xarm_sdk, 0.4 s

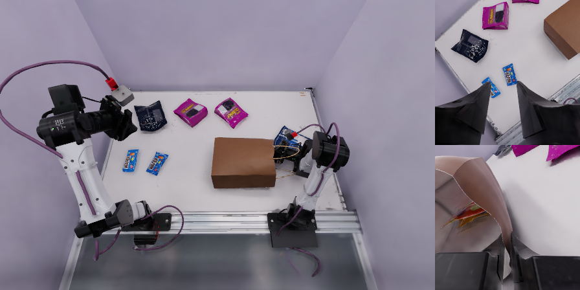R 307 -221 50, 39 92 -4, 76 -34 -55, 8. L 241 295 395, 66 -45 -61, -64 -76 -13, 44. Camera -163 14 969, 49 -1 -87, -1 -100 1
right.set_servo_cartesian([307.3, -221.0, 50.2, -94.0, -56.7, -19.4])
right.set_gripper_position(72)
left.set_servo_cartesian([240.7, 295.4, 394.7, -167.9, -51.7, -49.4])
left.set_gripper_position(417)

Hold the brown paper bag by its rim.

right.set_servo_cartesian([313.8, -223.0, 58.5, -93.6, -60.8, -20.3])
right.set_gripper_position(0)
left.set_servo_cartesian([240.6, 295.2, 394.6, -168.0, -51.6, -49.4])
left.set_gripper_position(425)
